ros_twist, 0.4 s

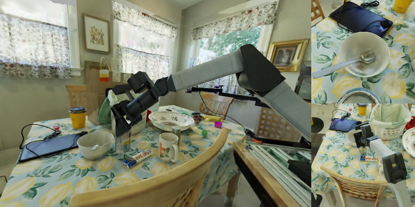R 630 -86 134, 75 -9 -65, -11 -99 1, 62. Camera 444 349 356, 14 -97 -21, -99 -16 7

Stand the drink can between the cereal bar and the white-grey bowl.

twist: {linear: {x: 0.019, y: -0.057, z: -0.067}, angular: {x: 0.01, y: 0.01, z: -0.13}}
gripper: {position: 0.055}
